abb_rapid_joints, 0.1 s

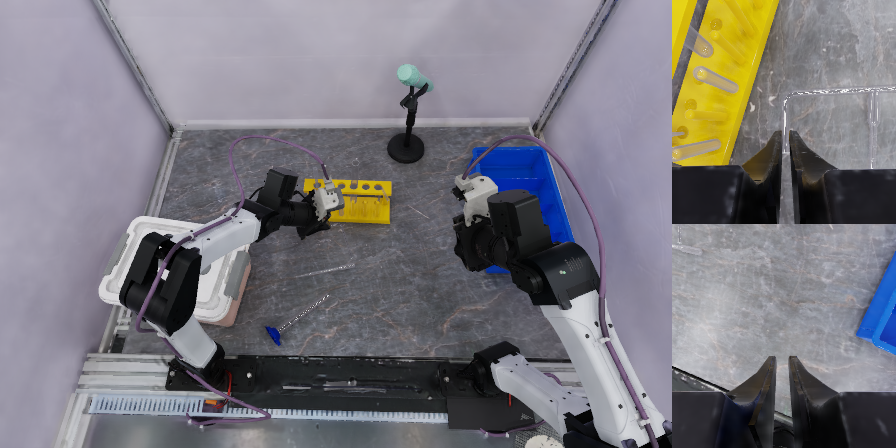R joints 22 53 72 -64 -2 -1, 200 -216 265, 64 30 -71, 42 -91 0, 11. L joints -26 97 60 -9 33 38, 345 52 96, 28 -75 -60, -96 -27 -11, 5. Camera -154 -13 967, 50 4 -87, 3 -100 -4
T_ROB_R: MoveAbsJ [22.3,52.9,71.9,-64.4,-1.8,-1.3], vmax, fine, tool0;
T_ROB_R: g_MoveTo 10.7;
T_ROB_L: MoveAbsJ [-26.2,96.8,59.6,-9.2,32.6,37.7], vmax, fine, tool0;
T_ROB_L: g_MoveTo 4.6;

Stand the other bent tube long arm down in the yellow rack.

T_ROB_R: g_MoveTo 11.2;
T_ROB_L: MoveAbsJ [-27.4,87.4,61.5,-13.8,26.7,42.1], vmax, fine, tool0;
T_ROB_L: g_MoveTo 0.0;
